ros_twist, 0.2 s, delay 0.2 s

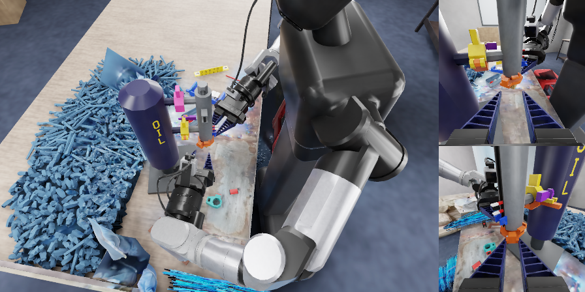R 275 -18 203, 64 76 -14, 77 -64 1, 24. L 314 68 206, -25 -96 -13, -97 25 0, 43. Camera 278 469 887, -3 -53 -85, -100 5 0

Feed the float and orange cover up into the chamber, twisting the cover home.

right_twist: {linear: {x: -0.001, y: 0.000, z: 0.014}, angular: {x: 0.00, y: 0.00, z: 0.00}}
right_gripper: {position: 0.000}
left_twist: {linear: {x: 0.000, y: 0.000, z: 0.000}, angular: {x: 0.00, y: 0.00, z: 0.00}}
left_gripper: {position: 0.043}
